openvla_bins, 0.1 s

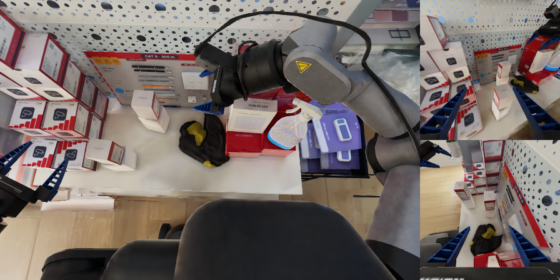R -24 -126 566, -71 8 70, 17 -95 28, 91. L -396 36 528, 39 -78 49, 92 39 -11, 101. Camera 838, 0 -28 -96

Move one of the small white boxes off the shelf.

118 127 133 128 130 126 233 128 128 128 128 128 128 255
